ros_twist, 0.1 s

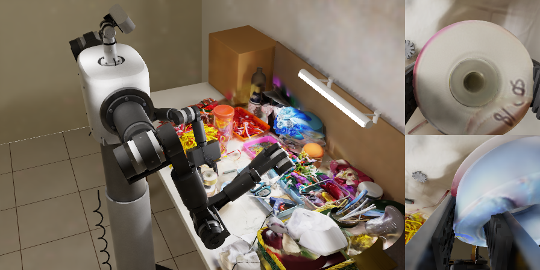R 397 -200 141, -26 44 -86, -86 -51 0, 19. L 340 -58 94, 7 -37 -93, -98 -22 1, 67. Camera -253 -1453 1342, 31 77 -56, 93 -37 0

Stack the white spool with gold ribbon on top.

right_twist: {linear: {x: 0.000, y: 0.000, z: 0.000}, angular: {x: 0.00, y: 0.00, z: 0.00}}
right_gripper: {position: 0.006}
left_twist: {linear: {x: -0.025, y: -0.027, z: 0.005}, angular: {x: 0.02, y: -0.11, z: -0.35}}
left_gripper: {position: 0.055}
